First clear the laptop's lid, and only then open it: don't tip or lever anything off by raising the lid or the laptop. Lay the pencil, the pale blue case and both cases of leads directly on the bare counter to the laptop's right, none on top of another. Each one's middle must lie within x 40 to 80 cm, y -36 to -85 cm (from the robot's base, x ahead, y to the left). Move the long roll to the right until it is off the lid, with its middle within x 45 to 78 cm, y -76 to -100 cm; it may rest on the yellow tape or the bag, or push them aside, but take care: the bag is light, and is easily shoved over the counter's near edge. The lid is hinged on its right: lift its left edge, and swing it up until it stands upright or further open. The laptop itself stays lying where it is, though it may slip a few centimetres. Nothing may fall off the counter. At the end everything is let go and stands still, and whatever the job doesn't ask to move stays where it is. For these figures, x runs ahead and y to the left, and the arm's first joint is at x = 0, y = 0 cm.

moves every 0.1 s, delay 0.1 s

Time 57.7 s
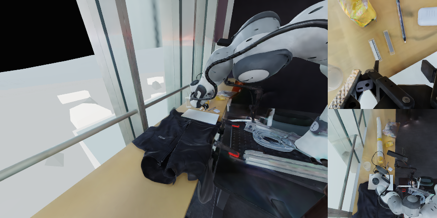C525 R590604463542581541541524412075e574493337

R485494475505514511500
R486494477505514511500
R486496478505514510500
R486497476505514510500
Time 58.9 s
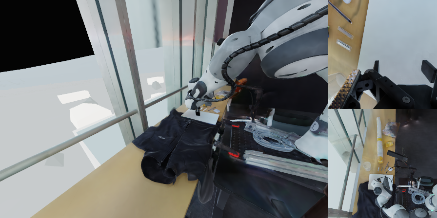C525 R571602436529589536469545416075e572487314

R495501489501508505500
R492501488501508505500
R493500489501506504500
R496500492501505503500
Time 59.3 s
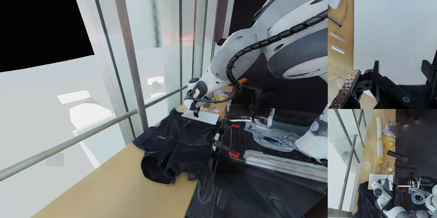C525 R568603432527590535457544421075e572487311

R497500494501504503500
R497500493501504503500
R496500492501504503500
R496500492501504503500
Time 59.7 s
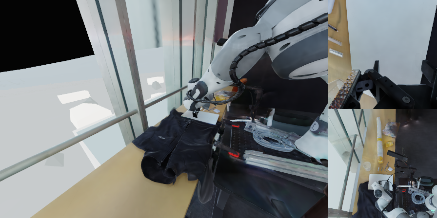C525 R566603430526590535450543425075e573487309

R498500495500503502500
R500499498
hold
hold
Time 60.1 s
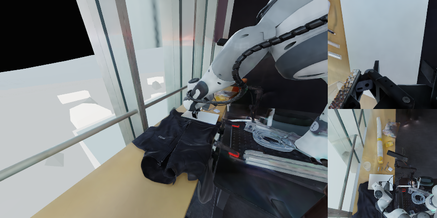C525 R565603428525591534447542426075e573487308

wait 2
R500503499
R500506499
R501507500
R500507502
R499508501
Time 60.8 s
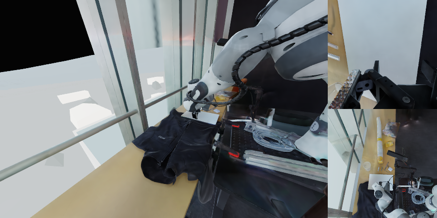C525 R565605428525591534447542426075e572487308

R499507501
R500507501
R500507501
R499506501
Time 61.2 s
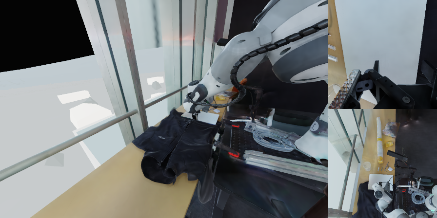C525 R565608427525591534447542426075e572489308

R500506502
R499507501
R500508501
R500509502
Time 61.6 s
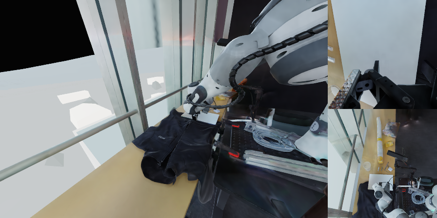C525 R565610427525591534447542426075e572490309

R500508502
R500500500
R500500500
hold
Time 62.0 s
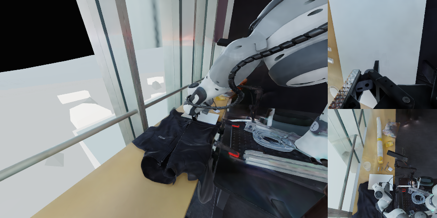C525 R565611428525591534447542426075e572491310

hold
R501501501
R502501503
R503501504
R504501505
R503502504
R501502502
R500501501
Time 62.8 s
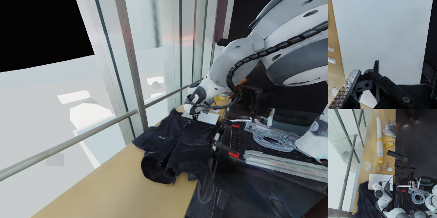C525 R567611429525591534447542426075e572491311

R500500501
R501498502
R501496502
R501493502
R502490503
R502487504
R503485504
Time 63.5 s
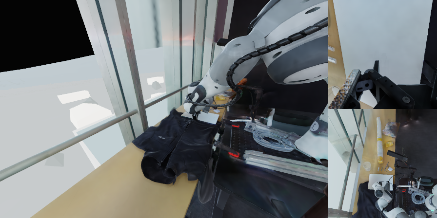C525 R567609429524591533447541426075e572489311

R504484505
R504484505
R504489505
R504494504
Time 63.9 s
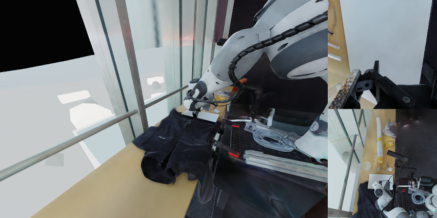C525 R567605430524591533447541426075e572487310

R503497504
R503498504
R503498504
R503498504
R503498504
R503498504
R500498503502500498500
R496498502503500498500
R493500503505501497500
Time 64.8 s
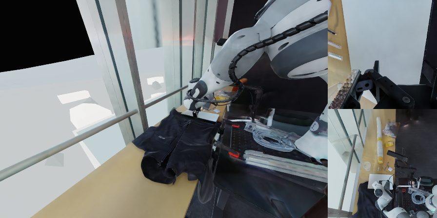C525 R567604430525591534447542426075e572488309

R492501503506501496500
R493504503506500495500
R493504502506500495500
R492503503505501496500
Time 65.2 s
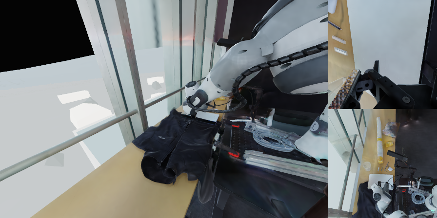C525 R564605432530586542450551430075e571495305

R492503504505501496500
R494502505505500496500
R498502505505500496500
R502500505505501496500
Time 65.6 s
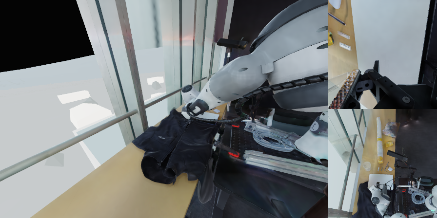C525 R562606434535581548453559434075e571502302

R503499506504501497500
R504494505503500497500
R503490504503500498500
R503481504503500498500
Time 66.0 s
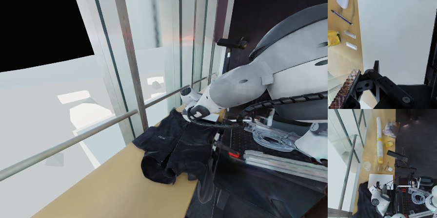C525 R563605436538577552456564438075e571506301

R504476505504501498500e501490496
R507468508504501497500e501488495
R509462511505500496500
R511459514506500496500
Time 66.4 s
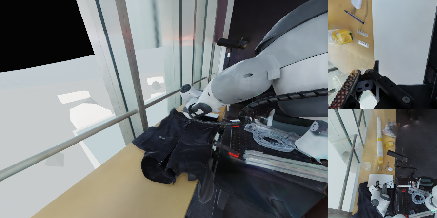C525 R564595438540573556457569441075e571504298

R512461514506500496500
R514464516505501496500
R515465518504501496500
R517468521504500496500e499491508
